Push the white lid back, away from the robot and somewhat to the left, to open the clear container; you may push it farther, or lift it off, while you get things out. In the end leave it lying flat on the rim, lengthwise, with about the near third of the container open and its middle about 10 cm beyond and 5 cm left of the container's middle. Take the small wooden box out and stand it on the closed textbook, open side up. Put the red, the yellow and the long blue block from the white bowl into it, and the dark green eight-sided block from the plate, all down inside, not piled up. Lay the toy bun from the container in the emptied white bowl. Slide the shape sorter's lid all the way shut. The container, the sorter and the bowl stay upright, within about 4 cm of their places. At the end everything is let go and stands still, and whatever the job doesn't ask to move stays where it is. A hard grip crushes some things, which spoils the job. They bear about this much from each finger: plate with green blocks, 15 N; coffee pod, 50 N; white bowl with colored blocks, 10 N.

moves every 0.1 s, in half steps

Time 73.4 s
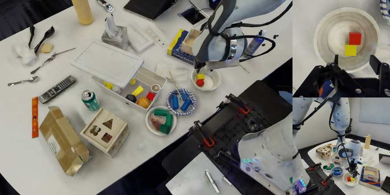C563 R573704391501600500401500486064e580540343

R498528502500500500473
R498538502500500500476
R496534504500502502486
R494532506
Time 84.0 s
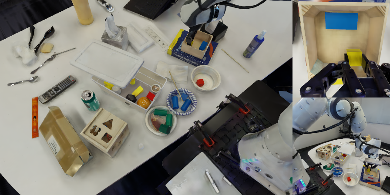C563 R561705439501600498452498412029e583560357

R499520510
R499514510
R499508510
R499504510
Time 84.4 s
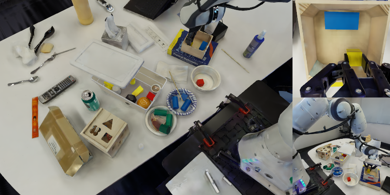C563 R561707439501600498452498412029e583562358

R499504510
R500504506
R500504504
hold
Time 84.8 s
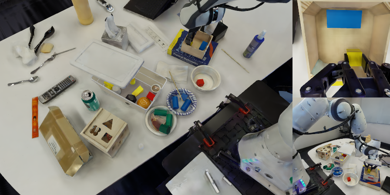C563 R561707440500600500452500412029e583562358

hold
hold
hold
hold
R500498498500500500514
